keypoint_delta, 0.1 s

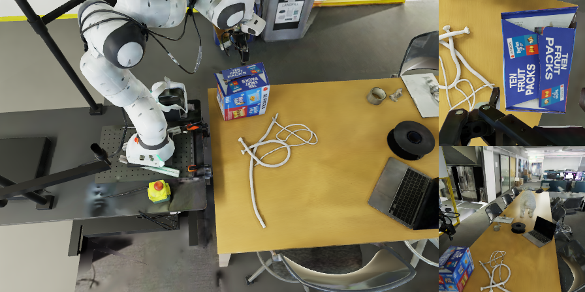R 85 903 891, 3 100 1, -25 0 97, 88. Camera 1319, 0 89 45, 100 1 0

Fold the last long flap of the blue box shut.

R495494498491502508489498498
